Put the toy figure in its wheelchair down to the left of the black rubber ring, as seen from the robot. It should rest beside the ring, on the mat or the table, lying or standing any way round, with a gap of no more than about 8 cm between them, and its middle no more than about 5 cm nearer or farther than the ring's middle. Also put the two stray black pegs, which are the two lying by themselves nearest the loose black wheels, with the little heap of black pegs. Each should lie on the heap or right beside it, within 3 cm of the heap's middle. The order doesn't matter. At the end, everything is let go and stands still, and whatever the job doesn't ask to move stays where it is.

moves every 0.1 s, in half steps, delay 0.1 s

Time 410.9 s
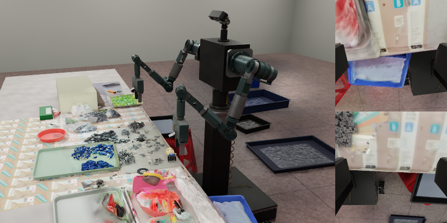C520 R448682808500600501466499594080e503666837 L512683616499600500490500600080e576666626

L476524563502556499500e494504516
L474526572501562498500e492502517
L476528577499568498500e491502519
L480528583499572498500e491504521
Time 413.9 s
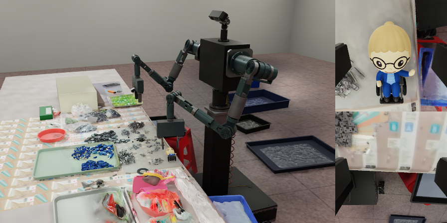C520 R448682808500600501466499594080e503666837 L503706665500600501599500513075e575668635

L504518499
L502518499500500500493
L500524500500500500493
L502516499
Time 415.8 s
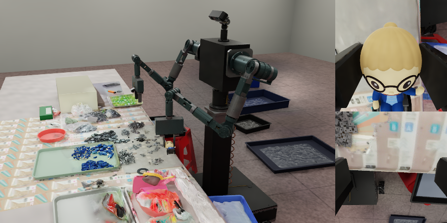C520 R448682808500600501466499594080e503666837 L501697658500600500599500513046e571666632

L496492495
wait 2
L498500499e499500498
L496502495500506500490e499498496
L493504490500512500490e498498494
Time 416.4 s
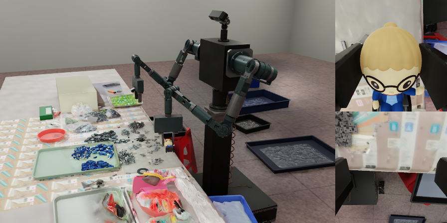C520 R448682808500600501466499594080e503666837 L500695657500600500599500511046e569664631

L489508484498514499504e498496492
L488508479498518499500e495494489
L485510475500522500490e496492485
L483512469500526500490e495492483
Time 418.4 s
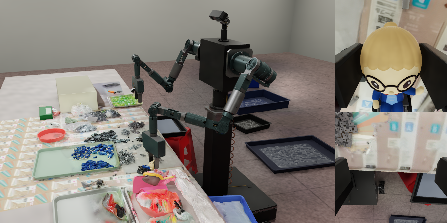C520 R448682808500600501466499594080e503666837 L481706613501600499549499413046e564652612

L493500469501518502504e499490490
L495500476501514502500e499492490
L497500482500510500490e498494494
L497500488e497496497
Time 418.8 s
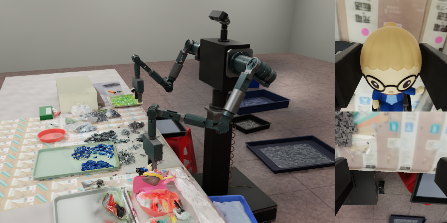C520 R448682808500600501466499594080e503666837 L480706608500600499538500408046e564650610

L497500497500500500504e499498498
hold
L499500498500500500490
hold
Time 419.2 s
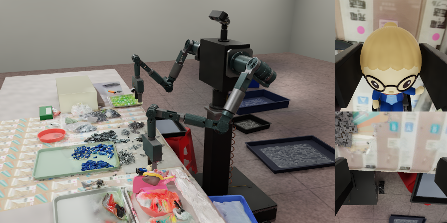C520 R448682808500600501466499594080e503666837 L480706607500600499538499408046e564649609

L500498500500500500504
L500512500
L500524500500500500490
L502516499
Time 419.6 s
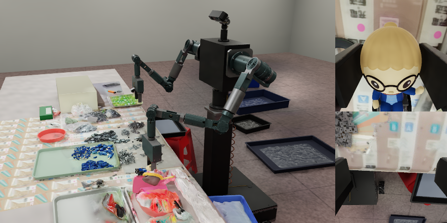C520 R448682808500600501466499594080e503666837 L479708607499600500539500408046e564649609

L502514499502500499504e504494484
L500520500e505492482
L501516498498500501490
L502512499
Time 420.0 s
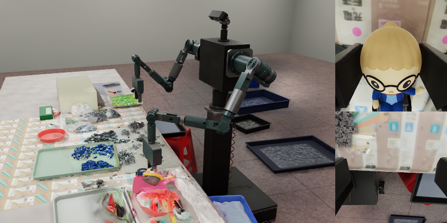C520 R448682808500600501466499594080e503666837 L480712607499600500538500408046e565649608

L502508499500500500504
L500506500
L500504500500500500516e499490488
L500500500500500500516e499490488
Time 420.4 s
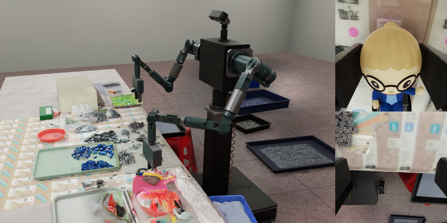C520 R448682808500600501466499594080e503666837 L480713608499600500538500407056e565649607

L501500498499500498506
hold
hold
hold
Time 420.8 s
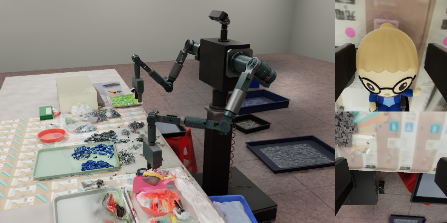C520 R448682808500600501466499594080e503666837 L480713607500600500538500408061e565648606

L500470500
L500438500
L498412499501500502518
L498396499501500502518
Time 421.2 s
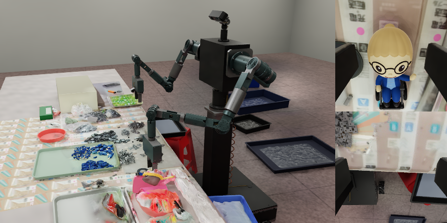C520 R448682808500600501466499594080e503666837 L480702607500600500538500407075e564646605

L498438499
L496484499
hold
hold
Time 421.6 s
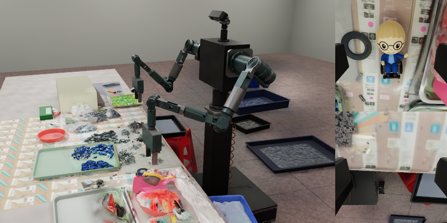C520 R448682808500600501466499594080e503666837 L479693607499600500538500407080e562643603

hold
R499500498500500500460
R501502496500500500460
R499502498500500500469
R500500500500500500484
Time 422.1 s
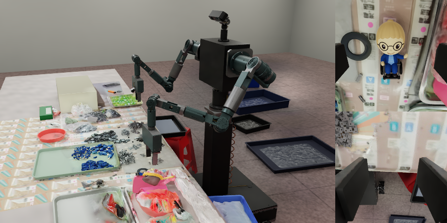C520 R448682808500600501466499594035e503666837 L479693607499600500538500407080e562643603

R500498500500500500494
hold
hold
hold
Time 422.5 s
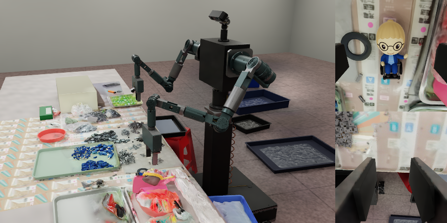C520 R448682808500600501466499594030e503666836 L479693607499600500538500407080e562643603

R496502495e499500496
R487508483498504499500e498498486
R476516465495506497500e494496473
R469524449493508496500e492494458
R464530431492510494500e491490446
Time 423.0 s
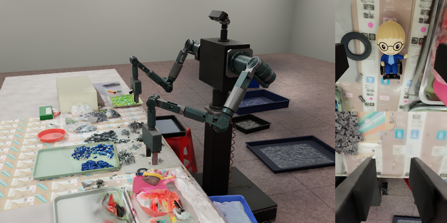C520 R442686800502600497471504596030e502664829 L480693607499600500538500407080e562643603

R459536414492510494500e488484437
R461540399492510494500e488480429
R468546386494510493500e490476422
R475548374496506493500e491468417
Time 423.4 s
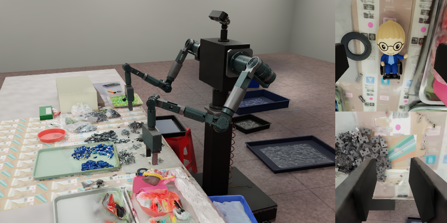C520 R434695781506600492479509597030e500660816 L480693607499600500538500407080e562643603

R487544365498502494500e493462415
R499542357e496458414
R509536356501498498500e499454417
R521532359504494499500e502450418
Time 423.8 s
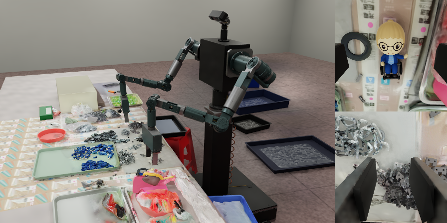C520 R433705751508599492481509598030e499652799 L480693607499600500538500407080e562643603

R531526367505492503500e507450423
R539522373504490505500e512452430
R541518389504488507500e512452439
R545514402506488507500e514454446
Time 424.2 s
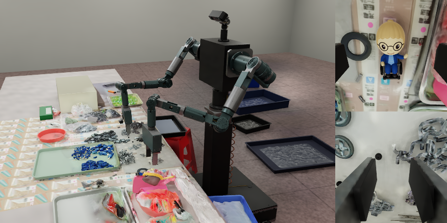C520 R440711725505600497474505596030e500642784 L480693607499600500538500407080e562643603

R542508420504490507500e512458455
R535504438502490506500e511468466
R527504457503492503500e507474473
R516502475e504482484
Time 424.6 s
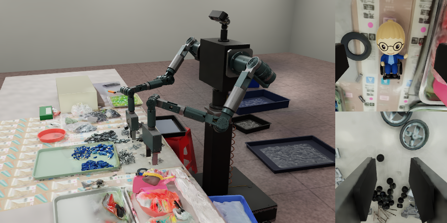C520 R448712710501600500466501594030e503635776 L480693607499600500538500407080e562643603

R507498490e503494495
hold
hold
hold
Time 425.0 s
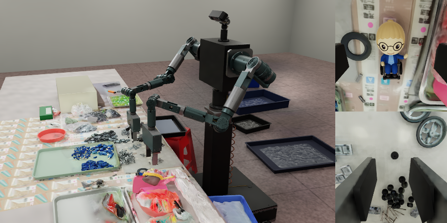C520 R449712709501600500466500594030e503633774 L480693607499600500538500407080e562643603

hold
R498502501
R498504501
R498504501
R498504501
R498504501e483500515
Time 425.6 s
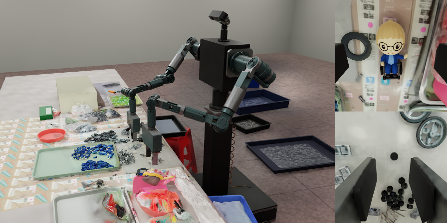C520 R448713709501600500466500594030e502633775 L480693607499600500538500407080e562643603

R498506501e482498516
R495506504
R497504503
R498504501
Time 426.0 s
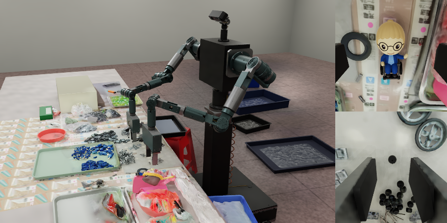C520 R448714709501600500466500594030e500632776 L480693607499600500538500407080e562643603

R500504500
R500504500e489498511
R500506500e485496513
R497504503
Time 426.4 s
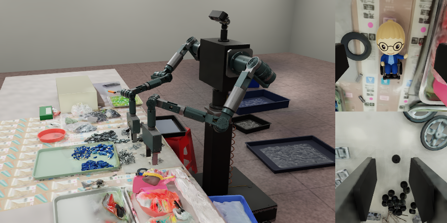C520 R448715709501600500466500594030e499631777 L480693607499600500538500407080e562643603

R497504503
R500504500
R500506500
R498506501
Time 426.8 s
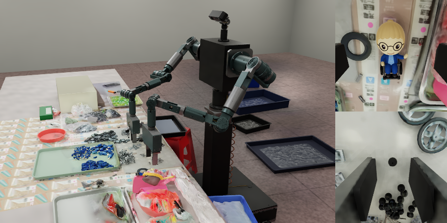C520 R448716709500600500466500594030e498631777 L480693607499600500538500407080e562643603

R500504500
R500504500e490496509
R500506500e488496510
R497504503
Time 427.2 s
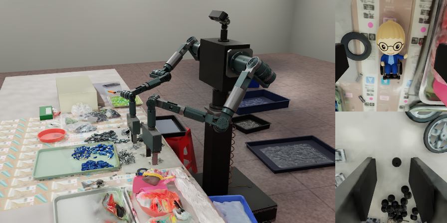C520 R448717709501600500466500594030e497630777 L480693607499600500538500407080e562643603

R499504502
R500506500
R498506501
R500500500
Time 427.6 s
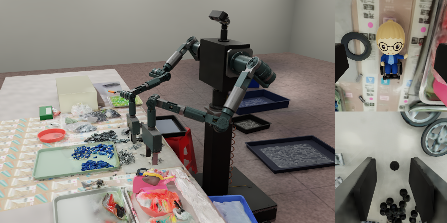C520 R448717709500600500467501594030e497629777 L480693607499600500538500407080e562643603

hold
hold
hold
R500500500500500500484
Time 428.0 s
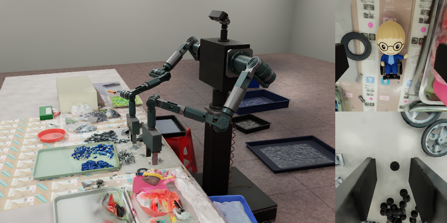C520 R448717709500600500467500594030e497629777 L480693607499600500538500407080e562643603

R498498501500500500484
R500498500500500500486
R500500500500500500490
hold
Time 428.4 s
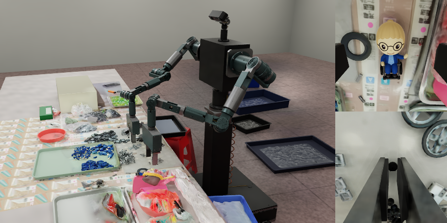C520 R448717708500600499467501594007e497629777 L480693607499600500538500407080e562643603

hold
hold
R500484500
R500470500
R516458506
